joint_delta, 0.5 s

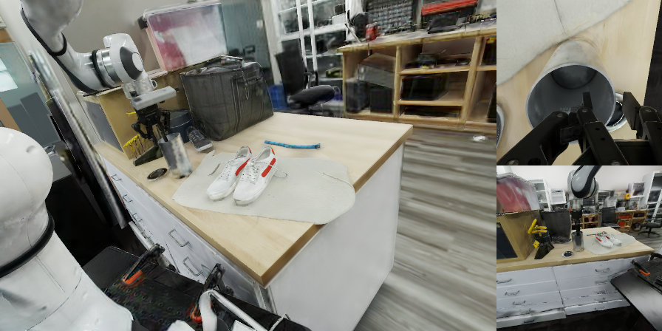R joints 18 21 14 -114 -7 135 -37, 525 317 157, 2 0 -100, -95 32 -2, 35. Camera -26 -420 431, 73 51 -46, 47 -86 -21

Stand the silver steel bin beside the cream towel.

R499436506534531394480552
